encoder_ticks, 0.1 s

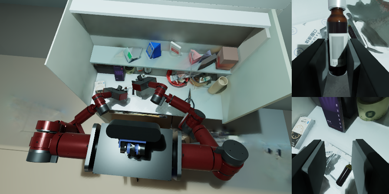R joints 149 -107 21 58 42 -47 -144, 487 69 133, 38 67 -64, 62 -69 -36, 26. L joints -93 -89 145 -117 6 77 -39, 426 149 69, 48 -46 -75, -36 -88 31, 17. Camera -30 -34 1184, 36 2 -93, 9 -100 2
3742,832,2292,2711,2523,1515,414,26,992,1032,3697,717,2113,2928,1600,17

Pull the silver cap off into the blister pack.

3742,818,2297,2699,2538,1518,420,25,1063,1093,3690,675,2144,2801,1650,13
